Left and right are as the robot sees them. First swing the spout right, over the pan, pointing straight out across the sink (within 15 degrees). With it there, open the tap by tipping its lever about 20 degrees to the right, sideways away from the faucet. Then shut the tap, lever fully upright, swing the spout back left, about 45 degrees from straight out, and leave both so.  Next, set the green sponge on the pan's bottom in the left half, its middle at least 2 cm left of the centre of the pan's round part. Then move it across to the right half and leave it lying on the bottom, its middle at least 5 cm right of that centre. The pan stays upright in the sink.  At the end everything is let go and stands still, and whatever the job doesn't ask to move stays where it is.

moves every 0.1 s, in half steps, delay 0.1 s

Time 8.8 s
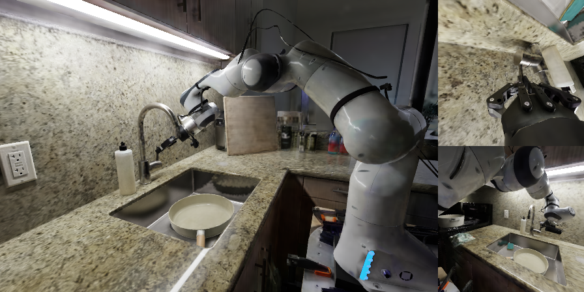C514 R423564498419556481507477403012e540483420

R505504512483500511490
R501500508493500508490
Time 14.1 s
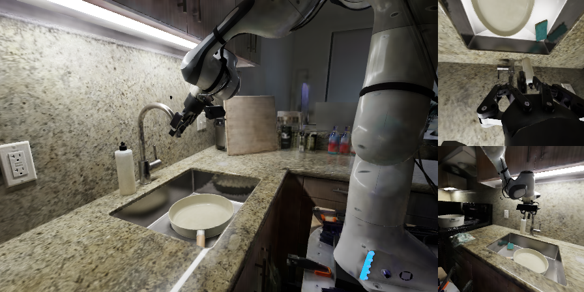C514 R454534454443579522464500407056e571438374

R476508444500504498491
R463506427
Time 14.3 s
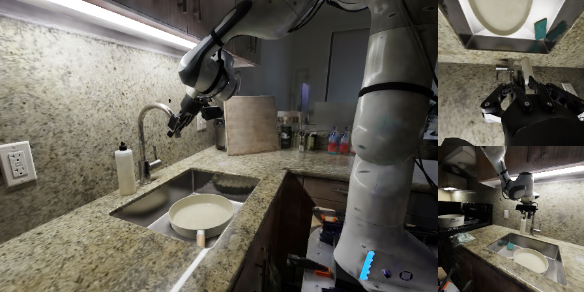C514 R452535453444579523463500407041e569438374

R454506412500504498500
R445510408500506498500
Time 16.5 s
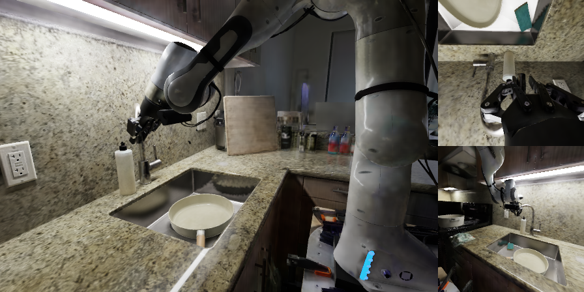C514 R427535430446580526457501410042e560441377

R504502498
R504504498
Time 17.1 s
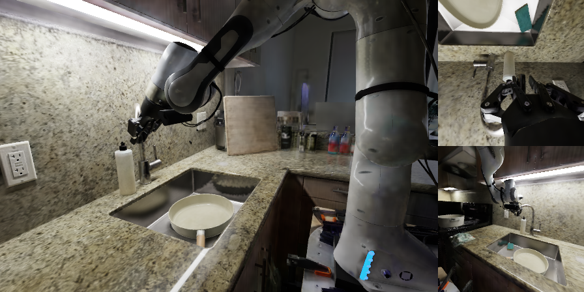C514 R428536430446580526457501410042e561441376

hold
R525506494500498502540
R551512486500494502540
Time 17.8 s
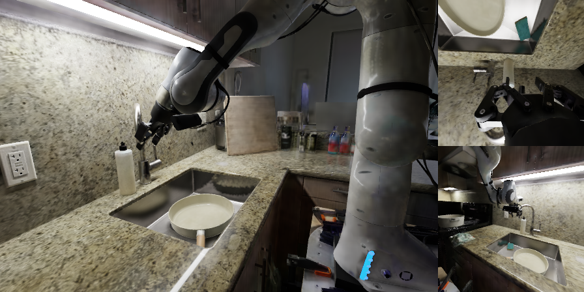C514 R437542426447582521463500407078e564440374

R509632463495472486507
R490644467495472486500
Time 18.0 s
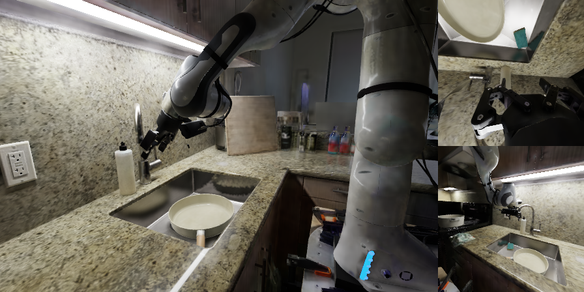C514 R441550422449585516470501405090e563440374

R478652474493472485500
R470654478491472487500
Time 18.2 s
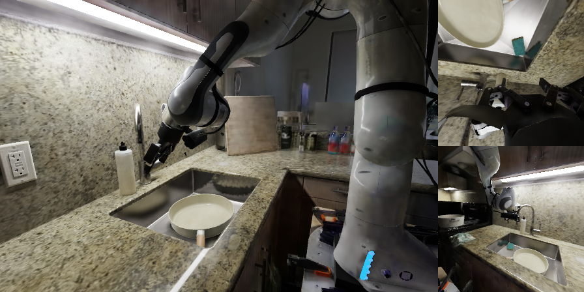C514 R443560419453588512478501402090e560442376

R459654485491474487500
R451652490491474489500
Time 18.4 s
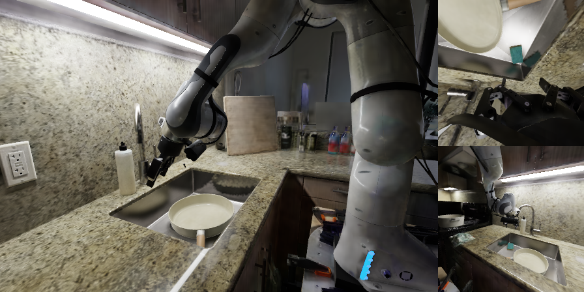C514 R444572416458590507486500401090e554445381

R442654500491476489500
R437656507491476489500
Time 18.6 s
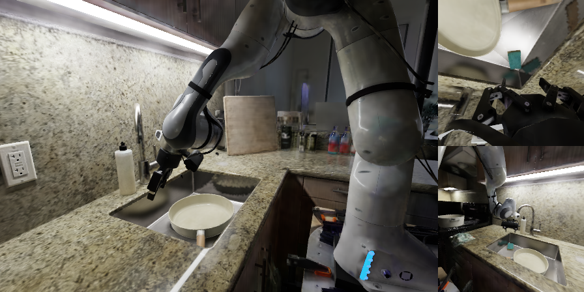C514 R443582414461592502492499400090e548450386

R435652517491478489500
R434650523491480489500
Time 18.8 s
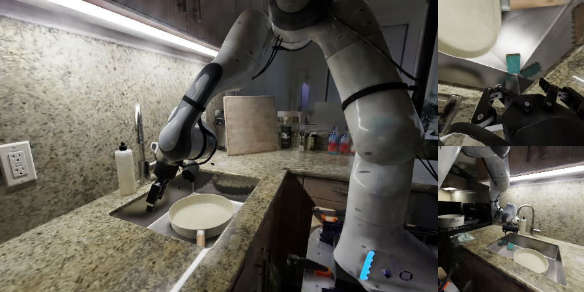C514 R441592414465593498499497400090e542456391

R440624524493486491500
R444600520494490494500
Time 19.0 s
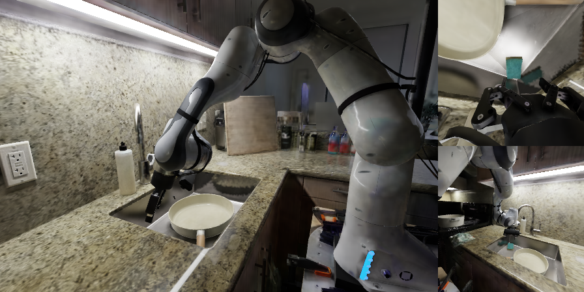C514 R438602415468595495504496400090e537462396

R455564515496494498500
R463536509
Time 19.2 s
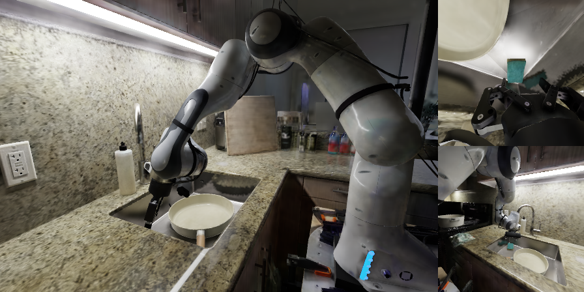C514 R436609416470595493506494400090e533468398

R473518506
R479510507
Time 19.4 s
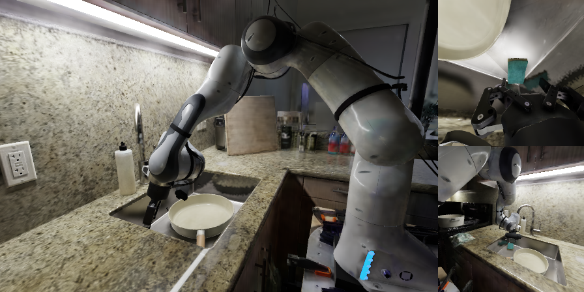C514 R434611416470595492507494400090e531471399

R484508505
R488510505
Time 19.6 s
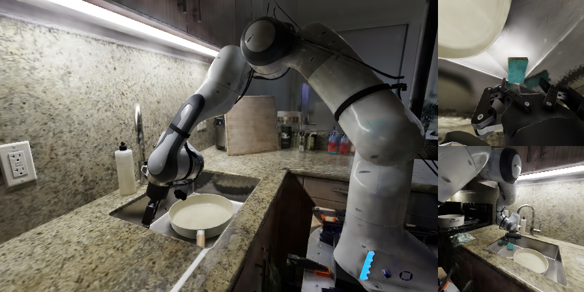C514 R433611417470595492508494400090e531471400

R492510503
R496510502
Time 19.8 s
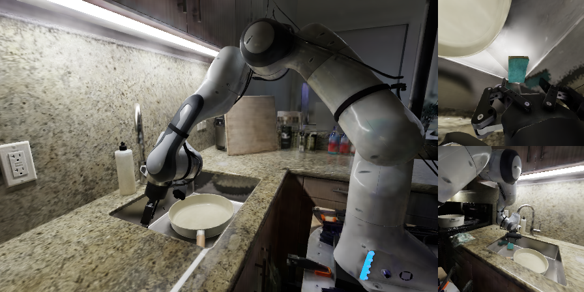C514 R432612417470595492508494401090e530472400

R498506500
hold
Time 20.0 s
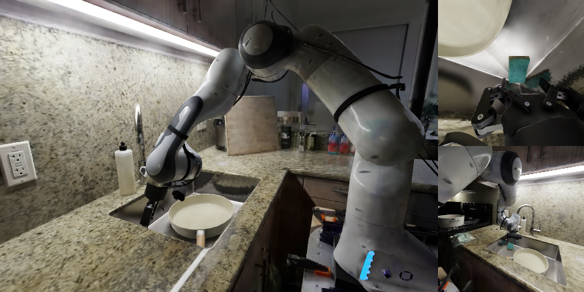C514 R432613417470595491508493401090e530473400

hold
R502496500
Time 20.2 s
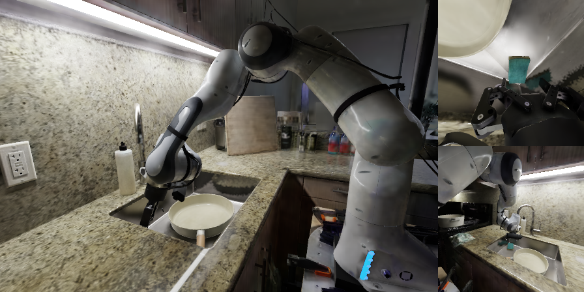C514 R432613417470595491508493401090e530473400

R502496500
R502496500
R502496500
R502496500
R502496500
R502496500
R502496500
R502496500
R502496500
R504496500
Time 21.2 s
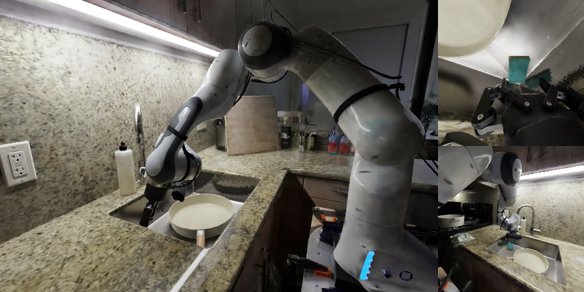C514 R432613417470595491507493400090e530473400

R504498498
R504500498
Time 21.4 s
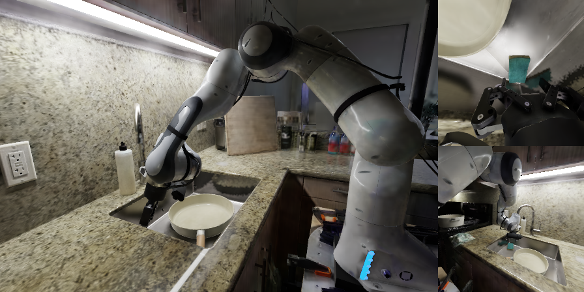C514 R431613417469595492507493400090e530473400

R504500498
R504500498
R504518498
R502536500
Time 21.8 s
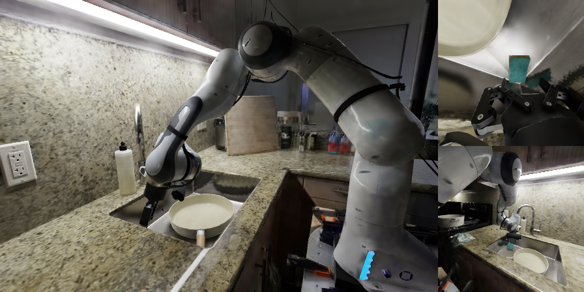C514 R432613417470595492507493400090e530473400

R498560502
R494582502
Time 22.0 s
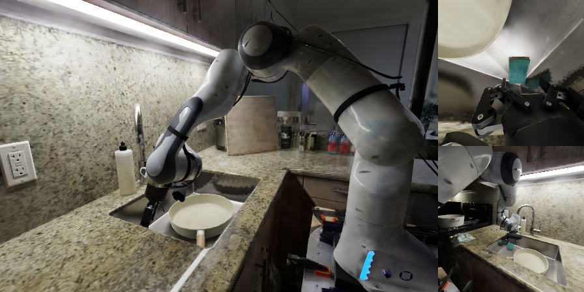C514 R433614417470595491507493401090e530473400

R488590503
R479590507
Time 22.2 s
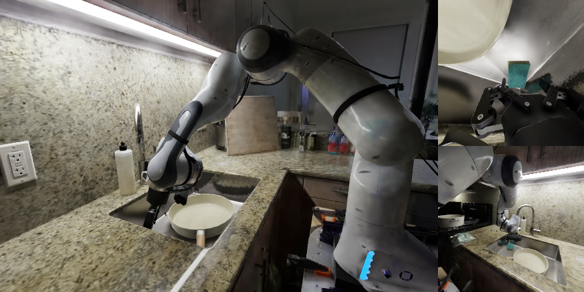C514 R435618417472596491507492401090e528476401

R473574508502500506500
R471558510502500506500
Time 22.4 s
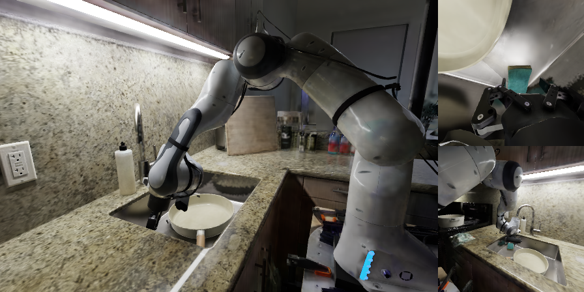C514 R435624416473596490507492401090e527479402

R471540510504500506500
R471526510503500508500
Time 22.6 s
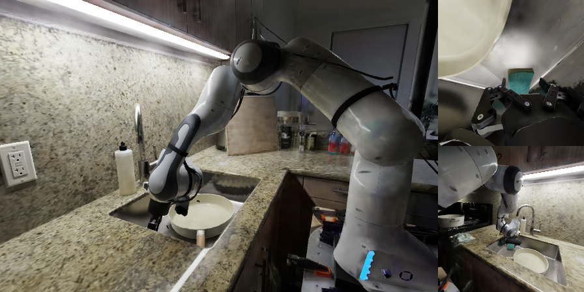C514 R435627416473596490507492401090e526482403

R473518510503500508500
R477516508504500506500
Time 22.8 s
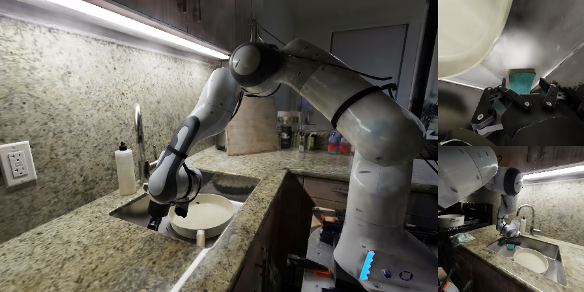C514 R434628416472596490507492401090e525483403

R479514508504500506500
R479514508502500506500
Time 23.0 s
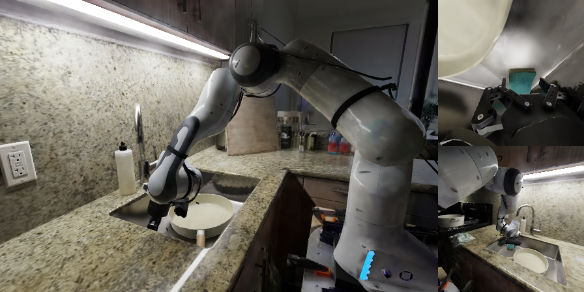C514 R434628417472596491507492401090e525483403

R481516507502500506460
R488514503502498504460
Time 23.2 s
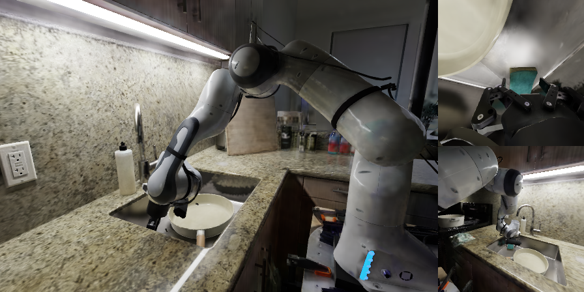C514 R433629417471595491506493400088e524484403

R492508501500498502460
R496502498500498502460
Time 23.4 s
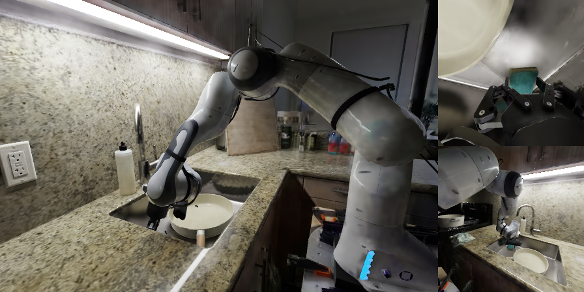C514 R432630418470595492507494400072e524486403

R498496498500500500460
R500496496498500500460
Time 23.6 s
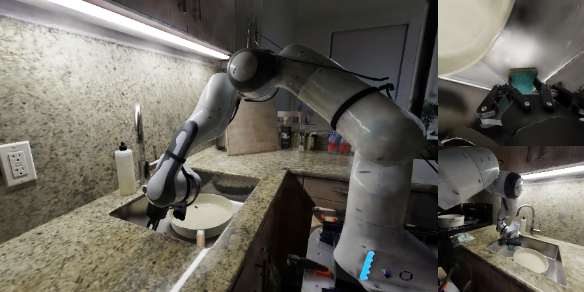C514 R431631418470595492507494400062e524486403

R500496496498500500460
R500498496498500500460
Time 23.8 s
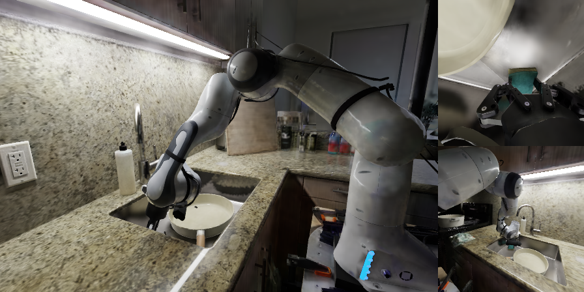C514 R431631418470595492507494400062e524486403

R502498496
hold
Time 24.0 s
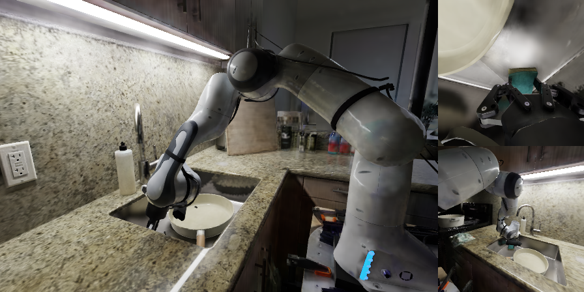C514 R431630418470595492507494400062e524486403

hold
hold
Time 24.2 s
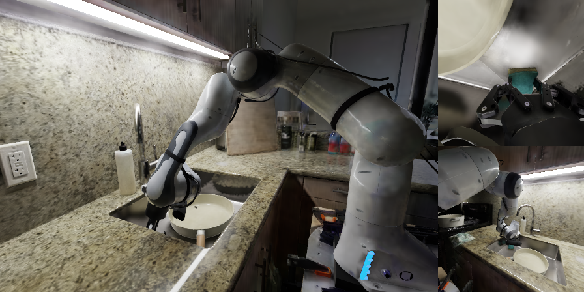C514 R431630417469595492507494400062e524486403

R510472505502504500490
R518446507506506500490
R533408516510510499490
R548374524514516499490
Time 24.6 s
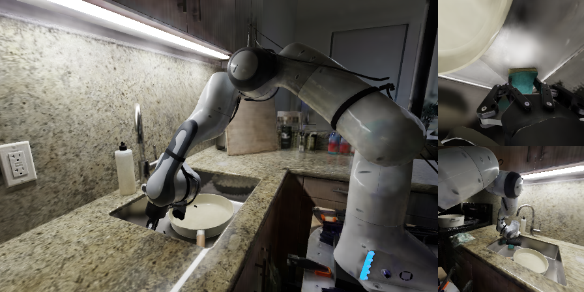C514 R431629418469595492507494400062e524485403

R575374542514528499490
R598384551512538497490
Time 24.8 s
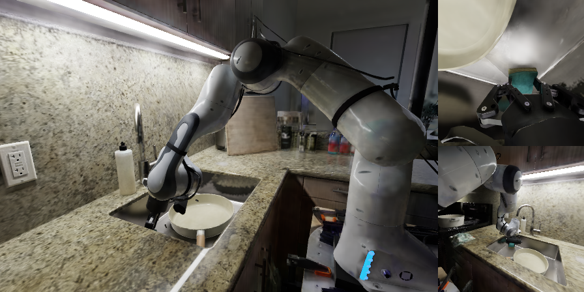C514 R433622420468595495504496400062e526479401

R601414548508536497490
R595440539504532496490
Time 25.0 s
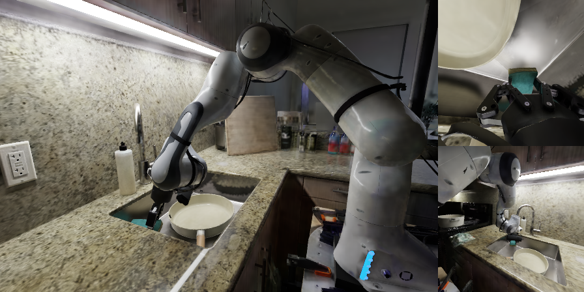C514 R437614424468595500496499400062e529472398

R569462521502522498490
R545476509502516498490
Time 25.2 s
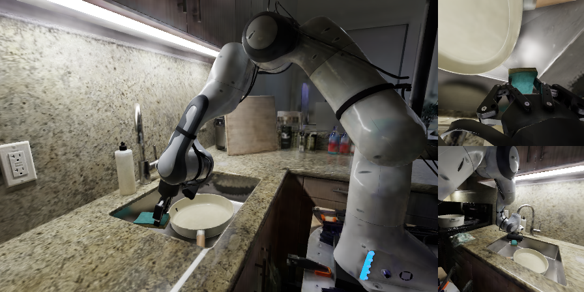C514 R443611427469595503490499401062e532467397

R528484502502510498490
R518486501502508500490
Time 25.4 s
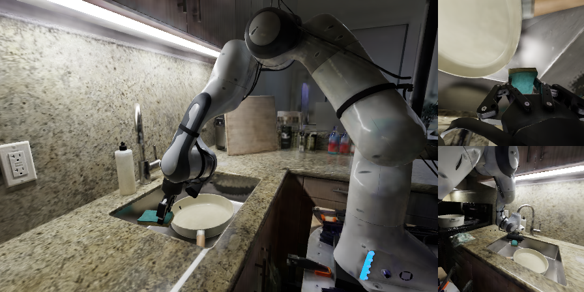C514 R445610428469595503487499401062e534466397

R514486501502506500490
R514486501502506500490
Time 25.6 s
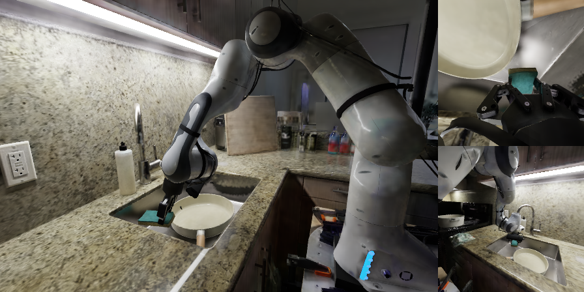C514 R446610427470595503486499401062e534466397

R512486501
R510488501
